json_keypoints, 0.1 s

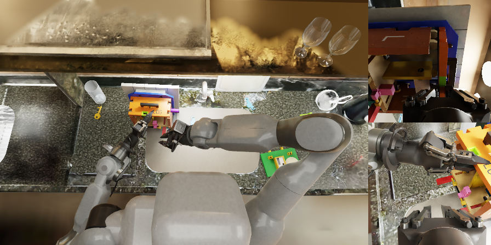R 335 83 179, 13 55 -83, 96 -28 -3, 23. L 440 121 229, 85 -53 0, -1 0 100, 12. Camera 50 -5 1217, 33 -1 -94, 1 -100 1
{"right": {"points": [319.3, 17.1, 278.0, 314.1, 88.9, 179.6, 355.6, 77.0, 178.2]}, "left": {"points": [338.3, 184.6, 228.0, 439.9, 120.9, 244.5, 440.1, 121.0, 212.6]}}

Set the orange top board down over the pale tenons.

{"right": {"points": [319.2, 17.2, 278.2, 313.7, 89.1, 179.8, 355.9, 77.0, 178.3]}, "left": {"points": [338.2, 185.2, 226.1, 440.2, 122.0, 236.6, 440.3, 122.0, 216.6]}}
